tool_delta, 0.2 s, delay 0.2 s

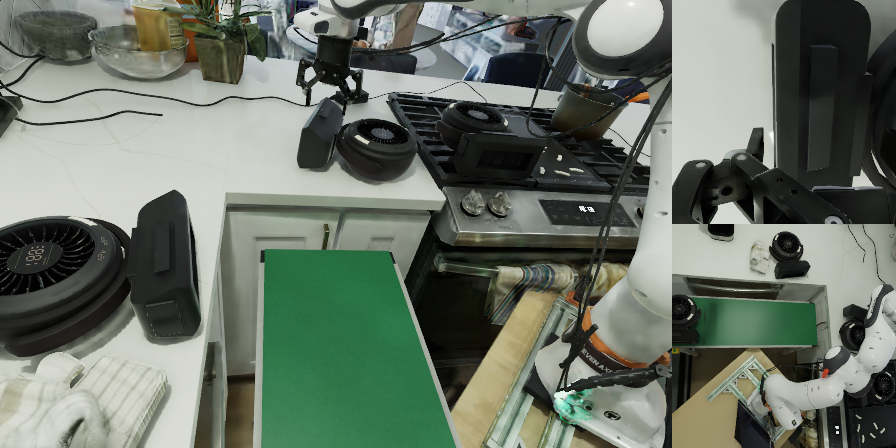R 29 349 844, 0 100 1, 98 0 -21, 86. Camera 486, 10 63 77, 99 -15 0

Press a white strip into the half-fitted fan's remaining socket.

R535594445499499566447
